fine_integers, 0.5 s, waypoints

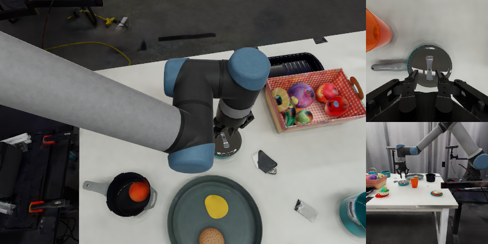R 693 54 87, -1 0 -100, 98 18 -1, 34. Camera 553 -218 708, 3 45 -89, 100 -7 0
69253,5365,8706,-20132,-24080,96,3399

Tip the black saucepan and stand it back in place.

69204,5239,9153,-20164,-24094,56,3409
